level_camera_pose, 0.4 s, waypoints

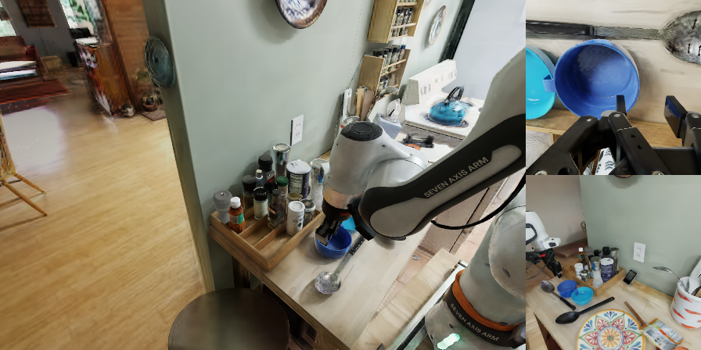R 178 536 486, 1 99 17, -65 13 -75, 42. Camera 644, 0 57 82, 100 0 0
R545634371501599517435513425042

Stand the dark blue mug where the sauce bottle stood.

R545651373501599516435513425042
